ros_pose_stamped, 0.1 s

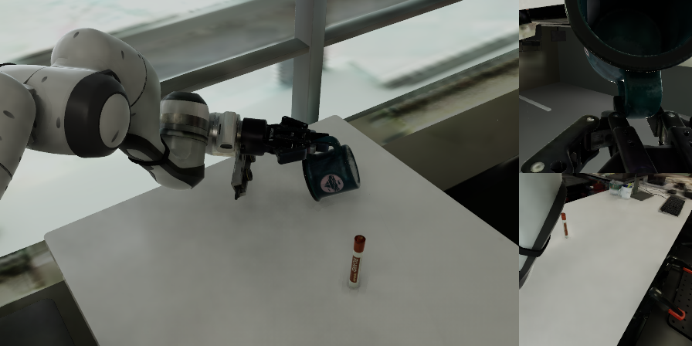R 775 248 149, 78 -62 -5, 62 78 0, 26. Camera 119 -518 891, 43 65 -63, 84 -55 0
pose: {position: {x: 0.7750, y: 0.2475, z: 0.1487}, orientation: {x: 0.236, y: 0.683, z: -0.228, w: 0.652}}
gripper: {position: 0.0262}

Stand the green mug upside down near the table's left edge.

pose: {position: {x: 0.7497, y: 0.2658, z: 0.1360}, orientation: {x: 0.241, y: 0.687, z: -0.227, w: 0.647}}
gripper: {position: 0.0003}
